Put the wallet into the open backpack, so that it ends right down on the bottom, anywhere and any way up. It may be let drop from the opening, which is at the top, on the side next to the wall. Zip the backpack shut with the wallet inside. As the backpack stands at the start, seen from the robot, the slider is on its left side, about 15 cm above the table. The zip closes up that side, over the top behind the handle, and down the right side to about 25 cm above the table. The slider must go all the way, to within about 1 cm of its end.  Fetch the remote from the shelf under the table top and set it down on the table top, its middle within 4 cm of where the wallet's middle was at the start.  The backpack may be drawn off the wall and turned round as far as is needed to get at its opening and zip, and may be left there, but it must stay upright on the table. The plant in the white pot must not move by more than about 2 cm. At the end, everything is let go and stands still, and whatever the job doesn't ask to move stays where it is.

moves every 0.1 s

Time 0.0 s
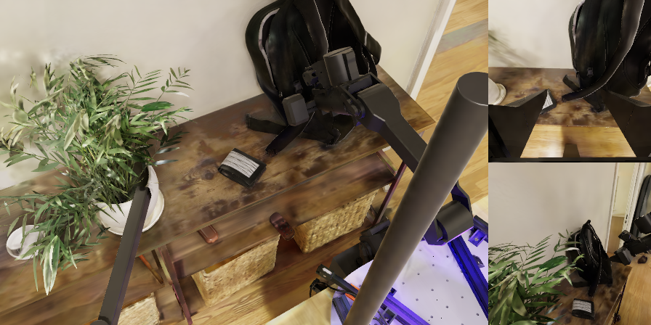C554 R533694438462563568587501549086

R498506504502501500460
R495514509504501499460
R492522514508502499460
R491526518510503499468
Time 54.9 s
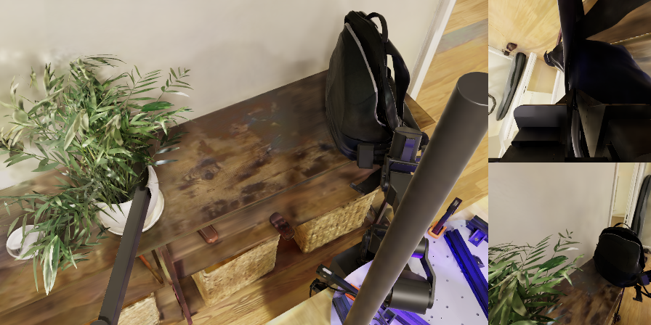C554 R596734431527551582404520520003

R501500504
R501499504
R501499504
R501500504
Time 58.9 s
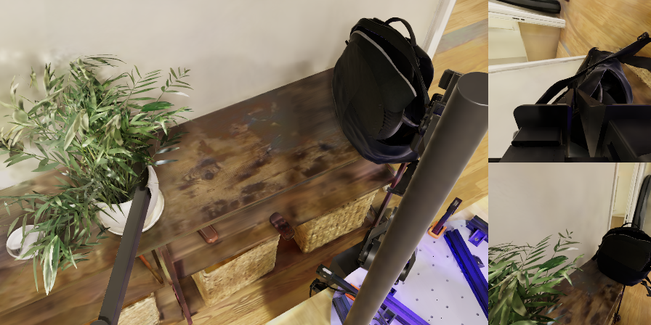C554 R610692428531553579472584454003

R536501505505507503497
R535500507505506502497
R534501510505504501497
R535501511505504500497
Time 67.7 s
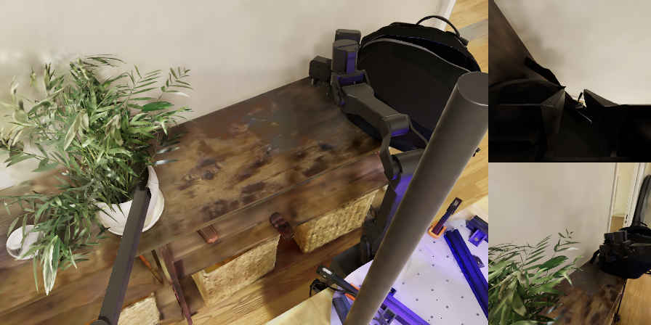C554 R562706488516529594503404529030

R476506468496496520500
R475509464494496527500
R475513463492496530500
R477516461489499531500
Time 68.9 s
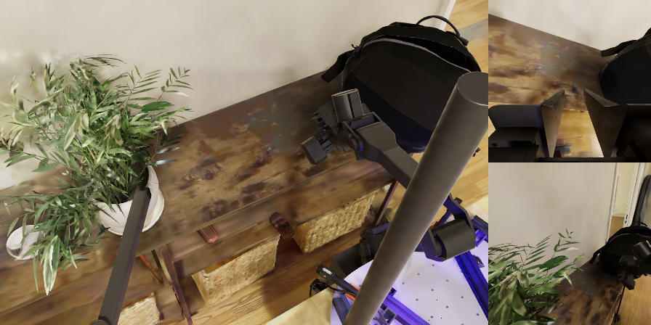C554 R550728435481573565583477550030

R503534453481511514500
R500539459484508510500
R498545465486505507500
R495550474490501503500
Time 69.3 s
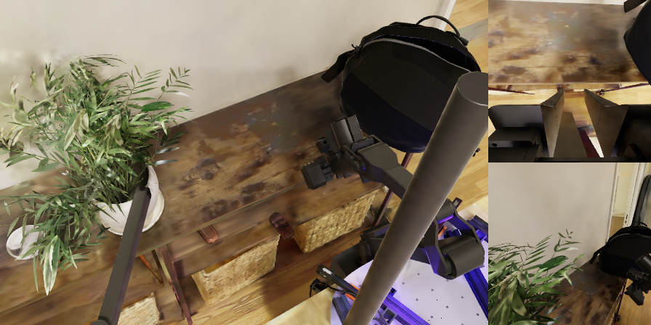C554 R550743420478583551590498544030

R493552481493498501500
R492554485495495499500
R491554487496494499500
R491554489497494499500
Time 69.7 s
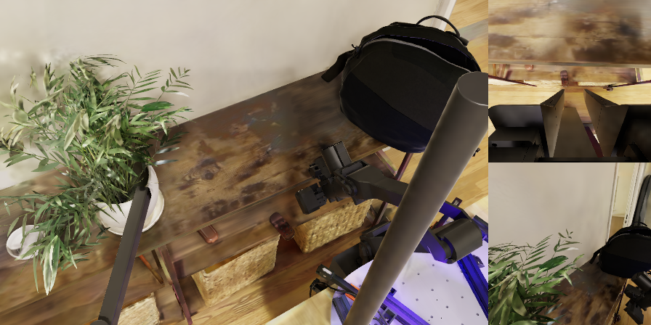C554 R547765414475587543587500549030

R491555488497493498500
R492550489498494498500
R492545490498494498500
R494537492498495499500
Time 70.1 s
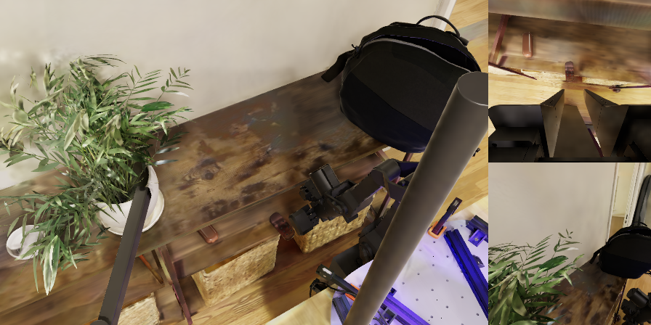C554 R543784410473588538582500557030

R495530494498496499500
R498521496
R499515496499498499500
R500507498
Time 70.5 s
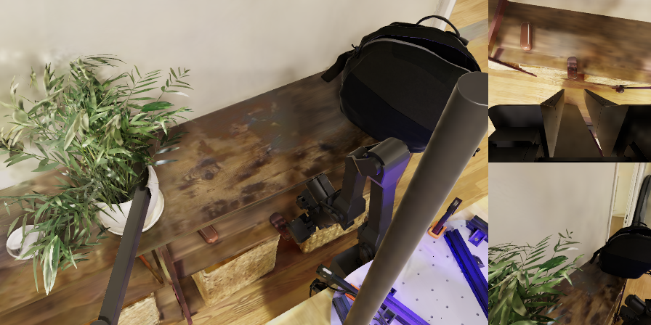C554 R542791409473589536580500559030

R500502498
R500500500
hold
hold
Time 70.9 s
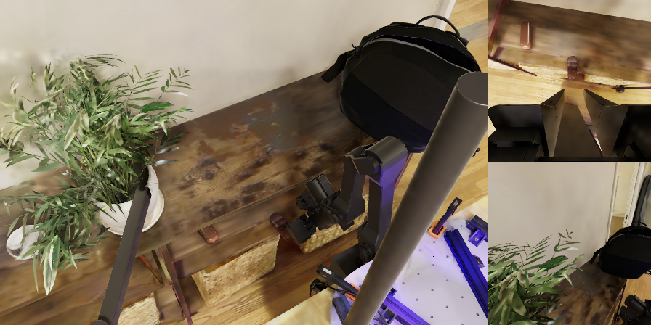C554 R542792408473589536580500560030

hold
hold
R499508502501501500540
R499517503501501501540
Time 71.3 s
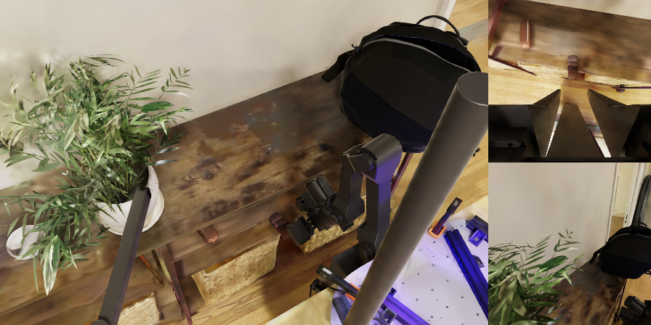C554 R542794408473589536580500560053

R496528504502500502532
R496535505502501502510
R495542507502501502500
R495546507502501501500
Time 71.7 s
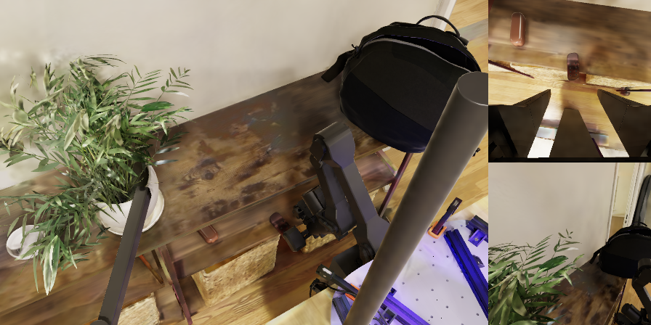C554 R540809411471588539581501559074

R495547508503501501500
R494547508503501502500
R494542511
R492536515501501501500
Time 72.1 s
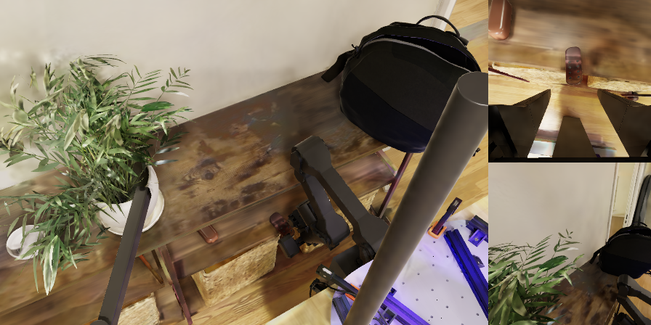C554 R537826415470585542582500558074

R491531517501502501500
R490529518
R489522518
R489517517
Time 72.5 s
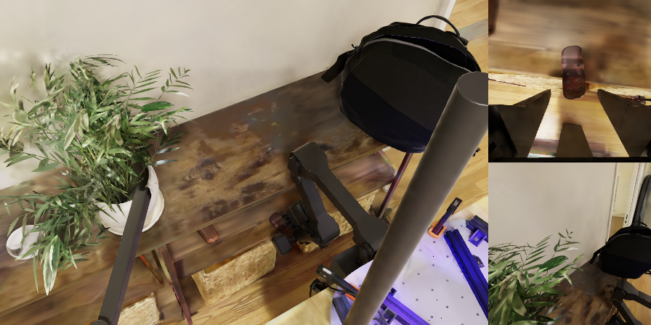C554 R533837422470585543583500556074

R491512515
R491509513
R494507510
R494506509
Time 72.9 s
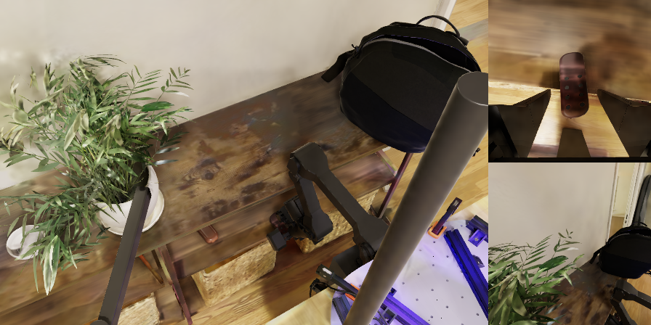C554 R530840427470585543583500556074

R497504504
hold
hold
hold
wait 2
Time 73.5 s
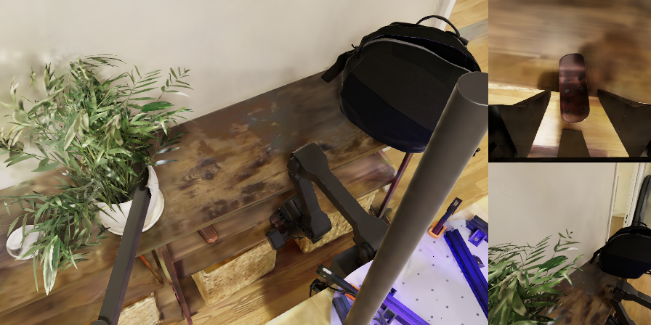C554 R530841428470585543583500556074

R500500500501500500460
R501500500500501500460
R500499500500501500460
R500500500500500500460
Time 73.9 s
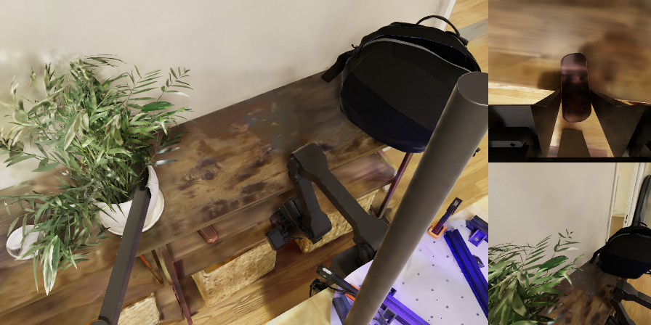C554 R530841428470585543583500556040

R501500500500500500460
R500500501500500500460
R499500501500500500460
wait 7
R501495498
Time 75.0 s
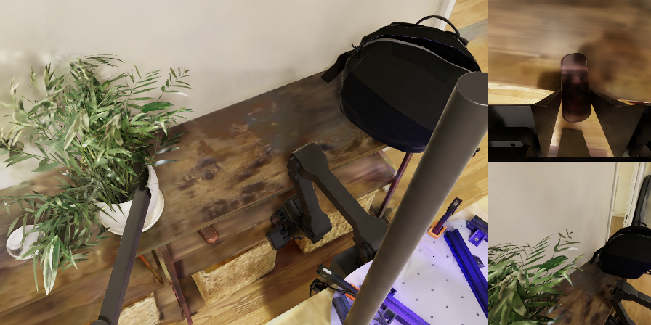C554 R530841428470585543583500556040

R503492496
R507490488
R509490483
R515489475
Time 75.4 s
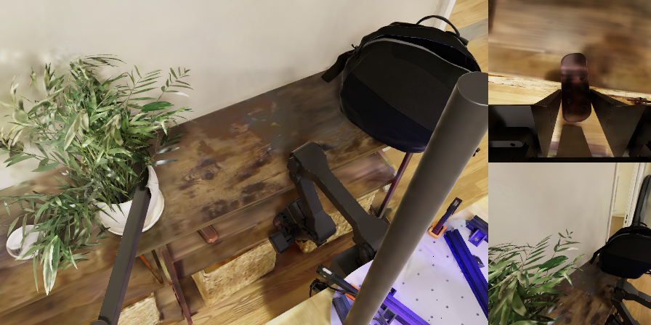C554 R533837422470585543582500557040

R518488471499500499490
R521481468495498496490
R522474469491496494490
R521463475491497495490
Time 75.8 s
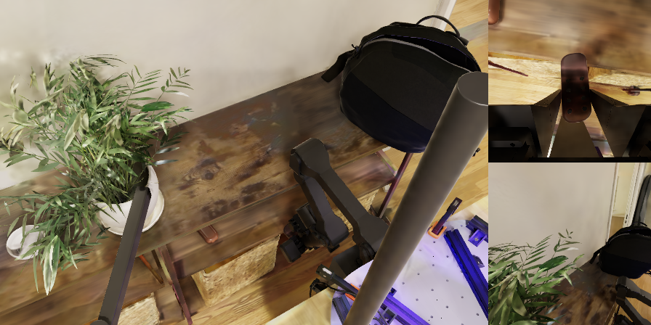C554 R541828411474590536581500559040

R518456479493499496490
R513448489496502497490
R510444494497503498490
R509442496498504499490
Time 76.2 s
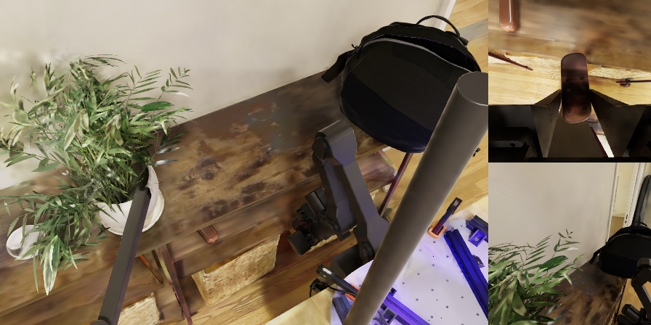C554 R545806407477592531582501558040

R510442496499504499490
R507442497500503500490
R504442497
R498442498502499501490
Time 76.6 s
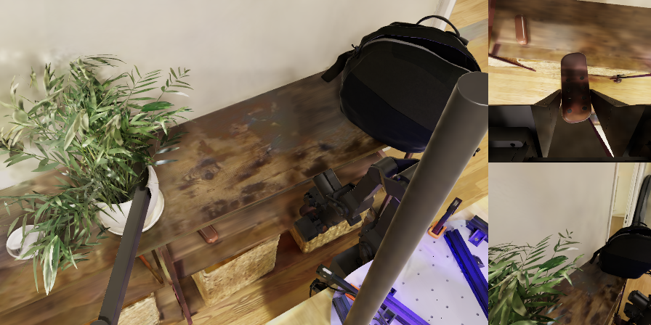C554 R548783405479593531583501555040

R494440499504497502490
R492441498504496503490
R492440499504496503490
R486444503504495503490
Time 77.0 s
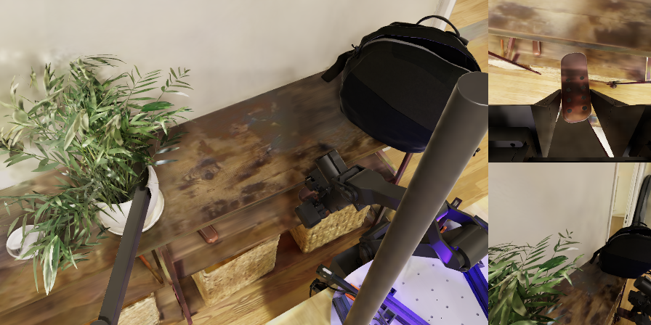C554 R545760405474590534580501559040

R478447507504494503490
R465464518504494503490
R455480527503495502490
R450490531503496502490
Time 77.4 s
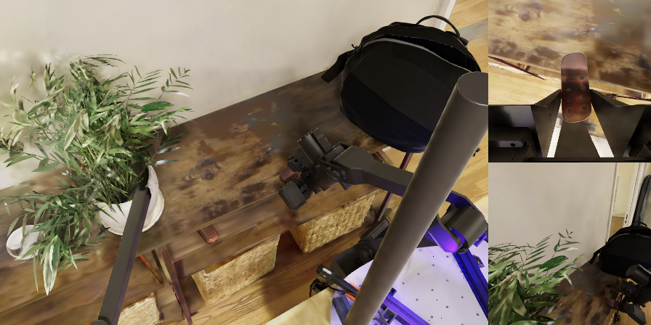C554 R530748412468588535575501566040

R449489532503496502490
R451490531503498502490
R450490531503498503490
R454498528502499502490
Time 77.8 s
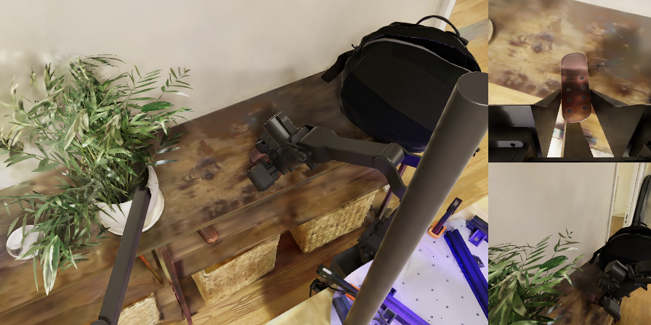C554 R510745424465586537573500569040

R459505526501500502490
R471516517
R480525511
R488526505
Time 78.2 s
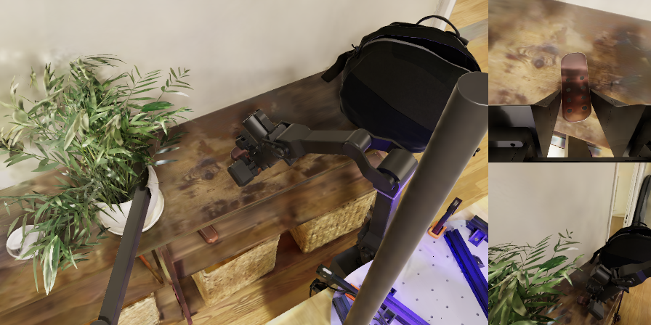C554 R499752430463585537572501569040

R492521504
R496515502
R499513501
R500509501
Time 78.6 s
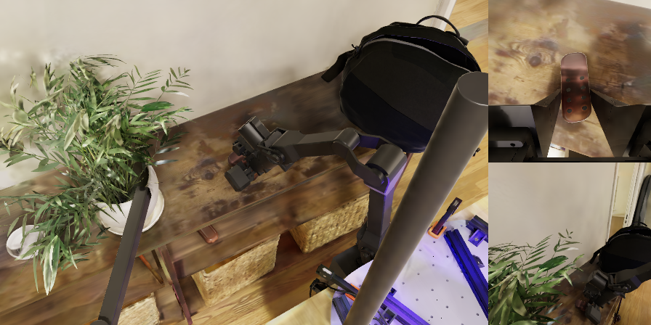C554 R498758431463585537572501569040

R500508500
R500504500
hold
hold
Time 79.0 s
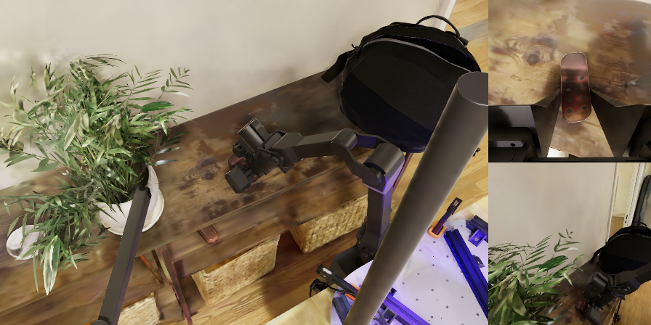C554 R498760431463585537572501569040

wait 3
R501499499501500500528
R503499498500500501528
R502499499500500501527
R501500499500500500508
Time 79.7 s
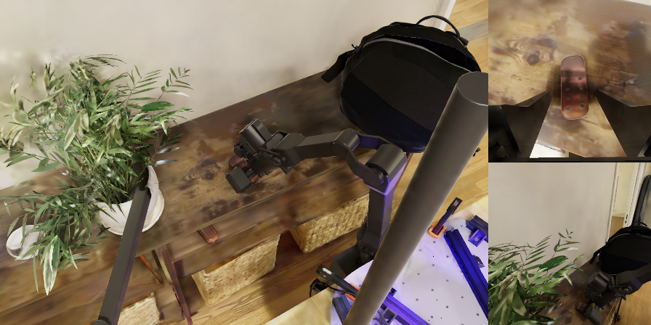C554 R498759431463585538573501569069

R502497498
R504493496
R506487493
R508483492
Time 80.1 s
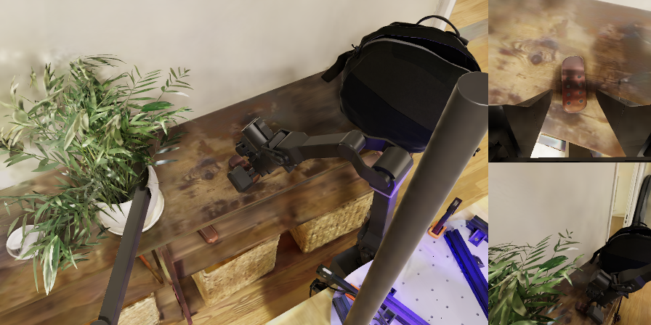C554 R500755429463585538573501569069

R513476490
R516472489500500499500
R519470487
R520470487
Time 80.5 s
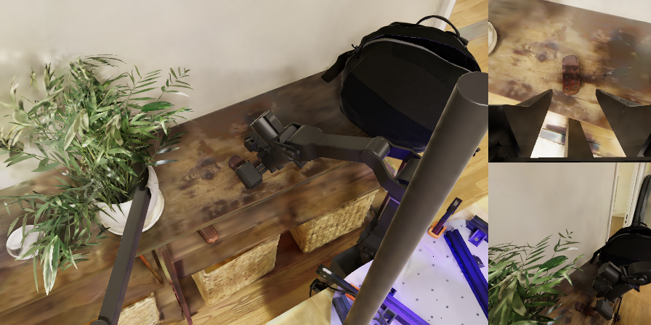C554 R506744425463585538573501568069

R518473490
R515479492
R509485495
R506490495
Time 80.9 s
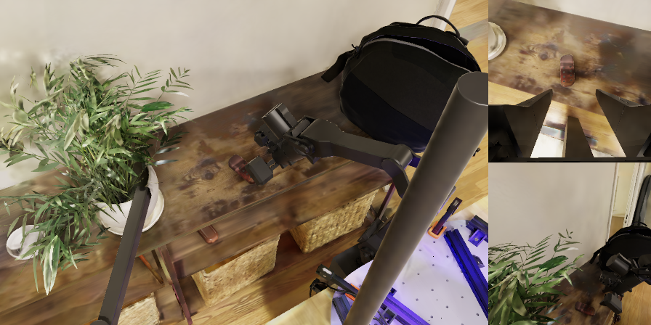C554 R512736422464585539573500568069

R503496498
R502499499
hold
hold
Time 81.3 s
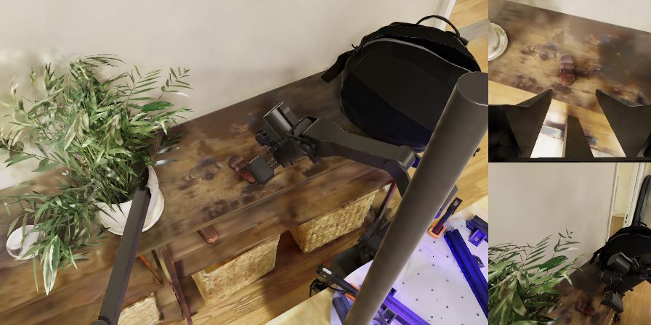C554 R512735422464585539573500568069

hold
hold
hold
hold
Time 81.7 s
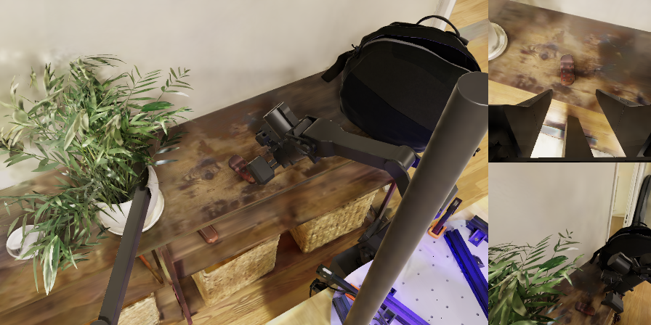C554 R512735421464585538573500568069

hold
hold
hold
hold
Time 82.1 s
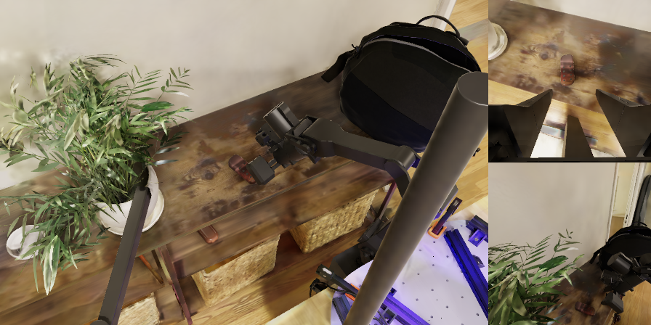C554 R512735421464585538573500568069

hold
hold
hold
hold
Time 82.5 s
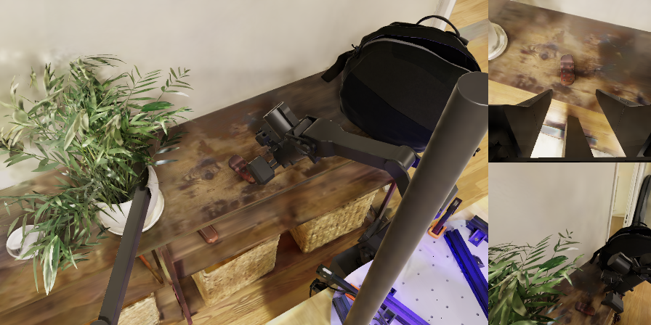C554 R512735421464585538573500568069

done
